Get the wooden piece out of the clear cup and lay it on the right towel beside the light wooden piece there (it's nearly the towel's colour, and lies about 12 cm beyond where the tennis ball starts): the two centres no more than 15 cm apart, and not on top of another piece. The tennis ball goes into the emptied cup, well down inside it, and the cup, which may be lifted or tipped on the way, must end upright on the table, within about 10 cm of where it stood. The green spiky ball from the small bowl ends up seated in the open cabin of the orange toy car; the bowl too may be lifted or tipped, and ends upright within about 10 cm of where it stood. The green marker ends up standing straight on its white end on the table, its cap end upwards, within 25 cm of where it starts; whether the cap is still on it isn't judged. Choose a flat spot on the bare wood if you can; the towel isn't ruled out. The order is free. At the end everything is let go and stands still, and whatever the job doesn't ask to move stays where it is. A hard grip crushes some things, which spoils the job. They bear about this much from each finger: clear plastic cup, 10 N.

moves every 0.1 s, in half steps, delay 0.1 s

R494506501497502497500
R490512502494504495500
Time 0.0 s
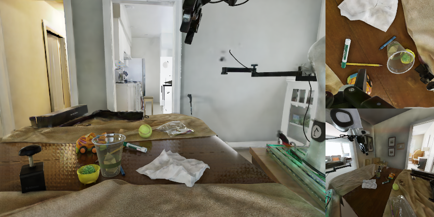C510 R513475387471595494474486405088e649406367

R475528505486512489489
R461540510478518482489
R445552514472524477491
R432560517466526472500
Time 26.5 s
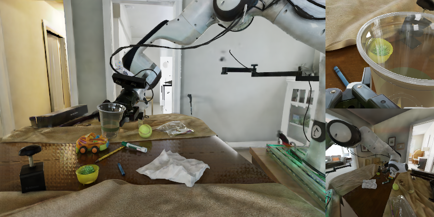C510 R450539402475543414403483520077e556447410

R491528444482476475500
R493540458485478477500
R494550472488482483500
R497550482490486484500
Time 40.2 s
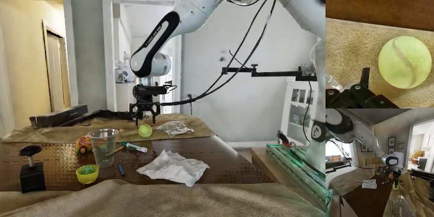C510 R477557460501600501405502468080e558433395

R498520496
R498520496
R498518496
R498518496
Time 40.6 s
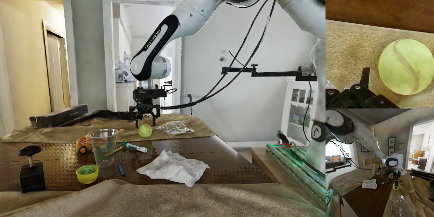C510 R477560460502600501405502468080e557434395

R498512496
R498508496
R498502496
R497500497
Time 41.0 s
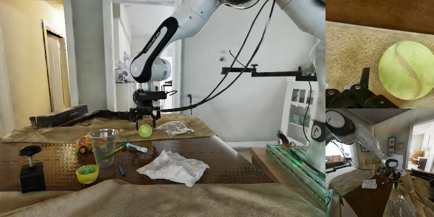C510 R477562460502600501405502468080e556435396

hold
hold
hold
R500498497
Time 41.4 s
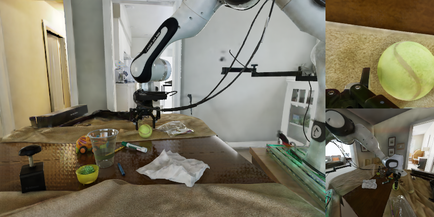C510 R477562460501600500405500468080e557435397

R501498496
R503498497
R501498498
R503496500
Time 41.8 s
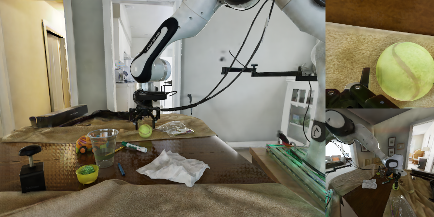C510 R477562460500600500405500468080e557435397

R503496500
R503498500
R503498500
R503498500
R503498500
hold
hold
R504500498
R504500498
R504500498
R504500498
R504500498
R504500498
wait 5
R500500500501500498465
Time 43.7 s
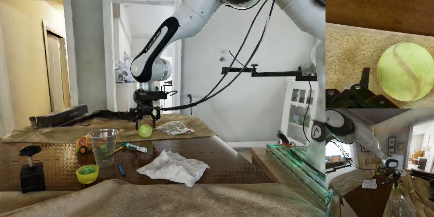C510 R477562459500600499405500468080e557435397

R500500500501500498465
R500500500501500498468
R499500502501500498478
R500500503501500498483
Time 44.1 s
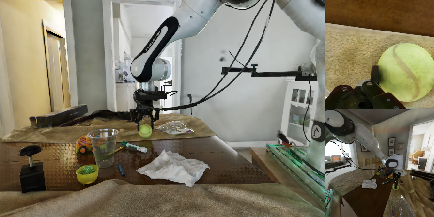C510 R477562459500600500405500467063e557435397

R500500503500500500483
R500500503500500500483
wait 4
R498490499
R498478496
R494450488500496500490
R492422481
R487404456498492499490
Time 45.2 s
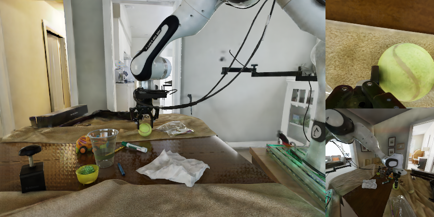C510 R476559460500600501406500466062e558434396

R483396438498488499490
R479414421498488499490
R479436411498488499490
R481456410498488496490
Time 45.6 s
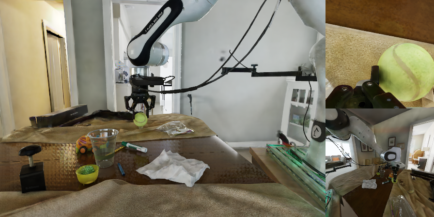C510 R472545452499600501408500461062e561428392

R481468410498488496490
R478472410497486497490
R475470410498486499490
R484476433498490499490
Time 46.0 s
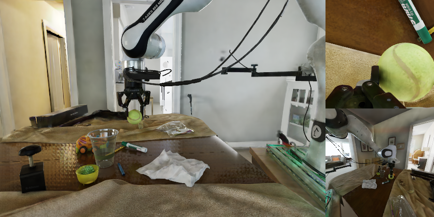C510 R467540439500600501411500454062e563425387

R484474433498492499490
R483474429497490497490
R477470417497488497490
R483476435497492497490
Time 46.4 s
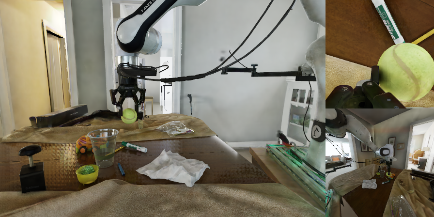C510 R463537429500600501414500449062e563423383

R477474433498492499490
R474472430498490499490
R467470420498488499490
R473474437498492499490
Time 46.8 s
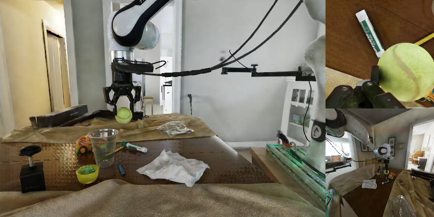C510 R461535420500600501417500445062e564422381

R470480435498492499490
R470484432497490497490
R467486430497490497490
R471490443500492497490
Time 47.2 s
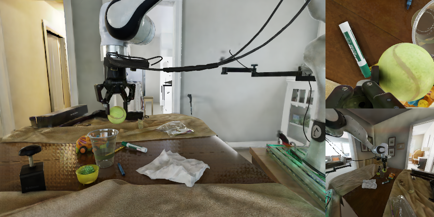C510 R456532408499600501420500440062e564422378

R472496452500494497490
R474502459
R473506463500496497490
R472508467
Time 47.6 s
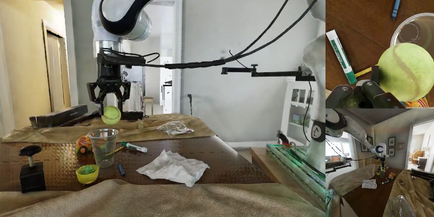C510 R454530400499600501422500437062e564422375

R473508470
R475508474500498497490
R477506484
R479506485
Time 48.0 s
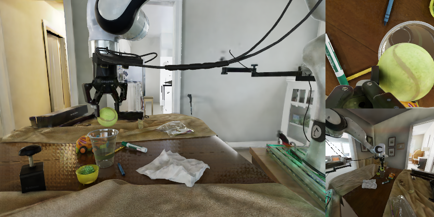C510 R452531396499600501423500436062e563423374

R479508485
R478508482500498497490
R478508480
R481508485
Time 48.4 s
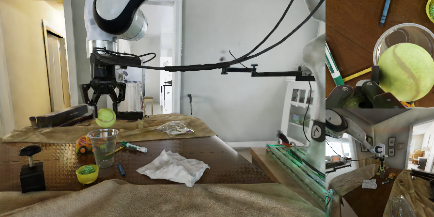C510 R451531394499600501424500435062e562423374

R483506489
R484506495
R485504496
R485504496
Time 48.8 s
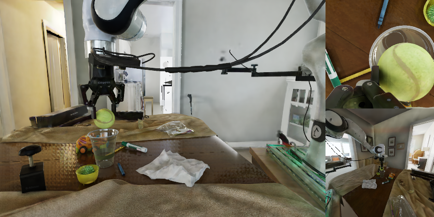C510 R451532393500600501424500435062e562424373

R487504497
R490504500
R493504502
hold
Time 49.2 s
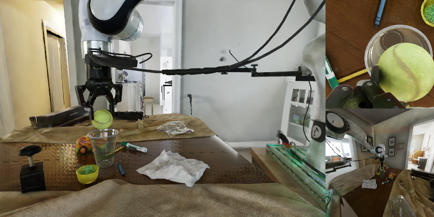C510 R449532392501600501424501435062e560425373

hold
hold
R503496500
R503498497
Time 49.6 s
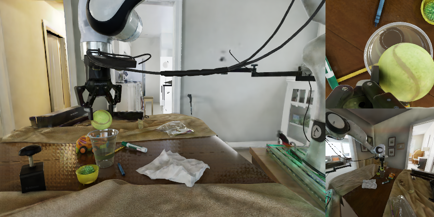C510 R449532393501600501424501435062e560426374

R503498497
R504498498
R504498498
R503498500
R503498500
R503498500
R503498500
R503498500
R503498500
R503498500
R503498500
R503498500
R504498501
R506500499
R506500499
R506502499
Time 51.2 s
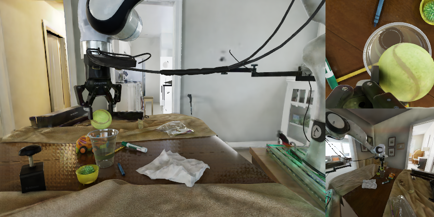C510 R449532393500600501424501435062e560426374

R503502500
hold
hold
hold
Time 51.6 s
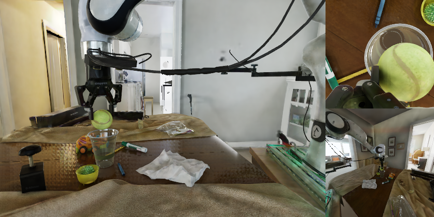C510 R449532393501600501424501435062e560425374

hold
R500504500
R500510500
R500524503
R499538502
R495546503
R490550502
